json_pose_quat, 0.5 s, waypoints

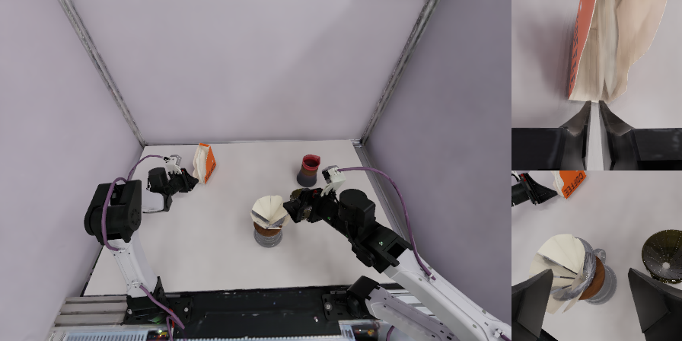R 239 -126 240, 79 54 -28, 43 -82 -38, 84. L 483 265 46, 84 -42 -33, -31 -89 34, 9. Camera -118 1 808, 65 0 -76, -2 -100 -1
{"right": {"position": [0.239, -0.126, 0.240], "rotation": [0.287, -0.797, -0.078, -0.526], "gripper": 0.084}, "left": {"position": [0.483, 0.265, 0.046], "rotation": [0.232, 0.816, -0.037, 0.528], "gripper": 0.009}}

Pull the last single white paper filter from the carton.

{"right": {"position": [0.390, -0.197, 0.202], "rotation": [0.188, -0.805, -0.204, -0.524], "gripper": 0.086}, "left": {"position": [0.487, 0.266, 0.042], "rotation": [0.221, 0.815, -0.037, 0.535], "gripper": 0.010}}
